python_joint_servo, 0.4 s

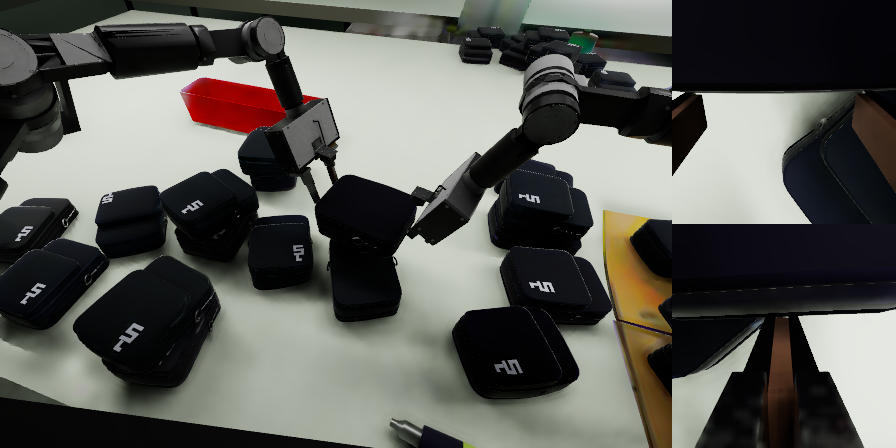R joints 10 77 -4 -89 93 65 15, 548 -93 156, 19 36 -91, 89 -46 0, 0. L joints -19 89 32 -49 33 -77 -98, 641 88 166, -16 -32 -93, -89 45 0, 61. Torso joints 474. Base. Head 6 47. Camera 132 8 612, 68 8 -73, 11 -99 0
right.servo_j([0.167, 1.348, -0.065, -1.556, 1.632, 1.142, 0.257])
right.gripper.move(0.000)
left.servo_j([-0.334, 1.548, 0.563, -0.849, 0.582, -1.346, -1.710])
left.gripper.move(0.061)
torso.move(0.474)
base.move(0.000, 0.000, 0.000)
head.move(0.105, 0.820)

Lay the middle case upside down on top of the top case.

right.servo_j([0.168, 1.356, -0.068, -1.556, 1.626, 1.140, 0.275])
left.servo_j([-0.331, 1.555, 0.563, -0.846, 0.582, -1.346, -1.704])
base.move(0.000, 0.000, 0.012)
